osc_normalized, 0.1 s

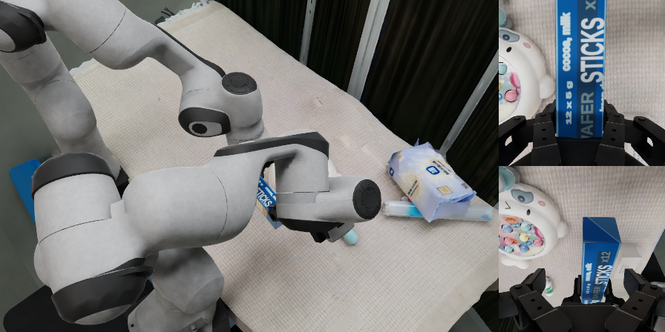R 308 -247 218, 0 57 -82, -100 0 0, 85. L 291 -129 165, 0 -13 -99, -100 2 0, 42. Camera -90 -624 1197, 33 43 -84, 80 -61 0

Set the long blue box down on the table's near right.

[0.000, 0.000, 0.000, 0.000, 0.000, 0.000, -1.00, 0.009, -0.007, 0.001, 0.000, 0.000, 0.000, 0.01]
